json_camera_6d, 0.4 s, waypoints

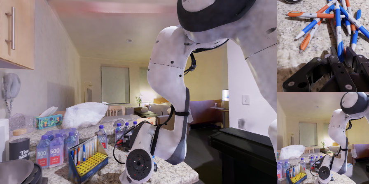R 26 400 546, 8 61 79, 100 -2 -9, 24. Camera 417, -2 -100 1
{"arm": {"position": [0.026, 0.400, 0.546], "rotation": [0.043, -0.794, 0.606, 0.995, -0.018, -0.093], "gripper": 0.024}}

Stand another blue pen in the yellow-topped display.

{"arm": {"position": [0.027, 0.405, 0.545], "rotation": [0.043, -0.787, 0.616, 0.995, -0.019, -0.093], "gripper": 0.023}}
